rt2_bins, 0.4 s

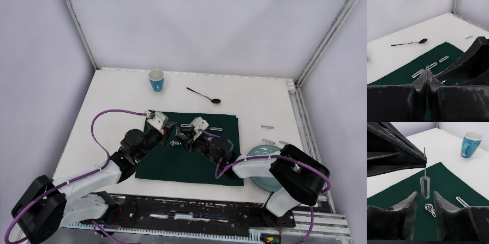R 280 36 166, 64 77 -3, 77 -64 1, 28. L 288 65 220, 77 -64 -2, -64 -77 0, 1. Camera -162 28 930, 55 0 -84, 1 -100 1

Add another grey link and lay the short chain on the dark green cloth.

0 119 94 125 82 155 134 174 128 128 128 128 128 128 255
